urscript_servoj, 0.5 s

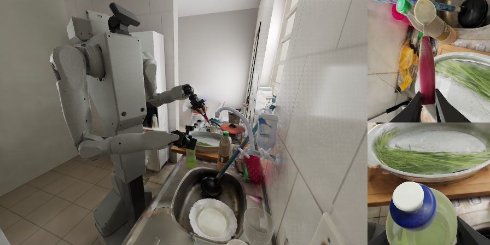R joints -9 -5 40 94 23 -21 71, 383 221 153, -19 80 -57, 97 23 0, 58. L joints -38 29 29 -140 -33 29 59, 366 390 305, 70 -5 -71, -64 -48 -60, 15. Torso joints -57. Base. Head 24 58. Camera 882 -435 601, -61 72 -34, 76 65 0
servoj([-0.1566, -0.0945, 0.7035, 1.6402, 0.4060, -0.3737, 1.2375]) # right
rq_move(91) # right
servoj([-0.6598, 0.5022, 0.5119, -2.4405, -0.5837, 0.5070, 1.0238]) # left
rq_move(211) # left
set_torso([-0.057])
set_base([0.000, 0.000, 0.0000])
set_head([0.4177, 1.0193])

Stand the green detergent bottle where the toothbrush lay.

servoj([-0.1550, -0.0911, 0.7026, 1.6386, 0.3993, -0.3692, 1.2366]) # right
rq_move(129) # right
rq_move(255) # left
set_base([0.000, 0.000, -0.0001])
set_head([0.4174, 1.0215])
